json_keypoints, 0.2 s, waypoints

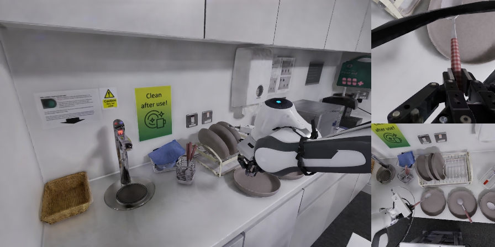R 468 52 136, 30 -24 -92, -79 -60 -10, 15. Camera 142 627 555, 75 -58 -33, -61 -79 0
{"arm": {"points": [431.9, 80.9, 246.9, 481.5, 62.2, 137.8, 453.6, 41.0, 134.4]}}

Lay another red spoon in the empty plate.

{"arm": {"points": [379.8, 50.6, 168.9, 432.8, 12.7, 67.6, 418.4, -1.9, 67.6]}}
